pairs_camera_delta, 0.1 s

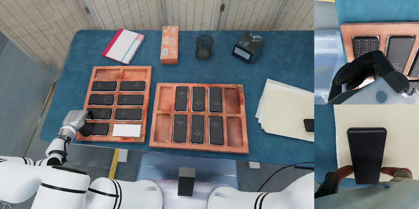R 682 83 818, 35 44 83, 7 -90 44, 54, tips -6 85 130, -14 135 147, -18 83 83, -33 84 73, -48 86 62. L -301 97 918, 36 43 83, 9 -90 43, 66, tips 12 82 131, 27 137 147, 33 80 94, 46 78 77, 62 74 66. Camera 889, -12 -44 -89

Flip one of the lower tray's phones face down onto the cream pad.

R: position x=+4 y=+1 z=+4 rotation rx=+0.6 ry=+0.7 rz=-0.5 grip=-22 thumb thumb_x=+0 thumb_y=+0 thumb_z=+0 index index_x=+0 index_y=+0 index_z=+0 | L: position x=-1 y=+3 z=+5 rotation rx=+0.2 ry=-0.8 rz=-0.1 grip=+6 thumb thumb_x=+0 thumb_y=+1 thumb_z=-1 index index_x=+0 index_y=+0 index_z=+0
